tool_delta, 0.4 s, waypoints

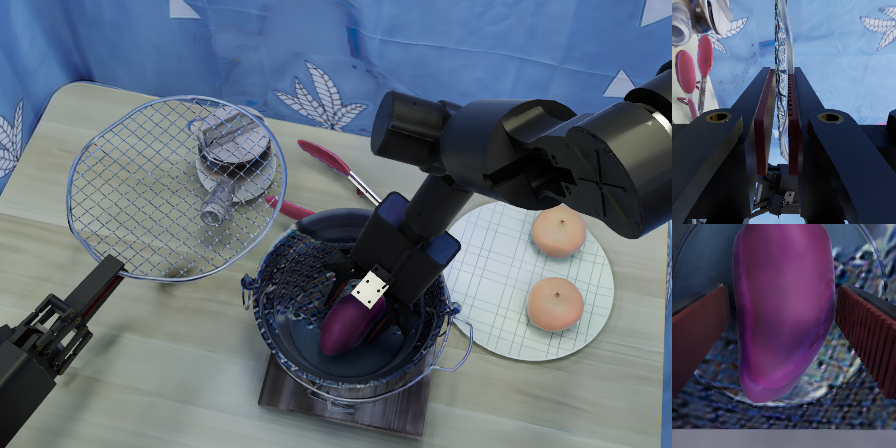R 22 929 397, -30 95 -5, -76 -20 61, 63. L -253 794 392, 55 1 84, 0 -100 1, 7. Camera 1024, 0 87 50, 100 0 0

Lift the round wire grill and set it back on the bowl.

R499499500500499502507 L501498499500500500493
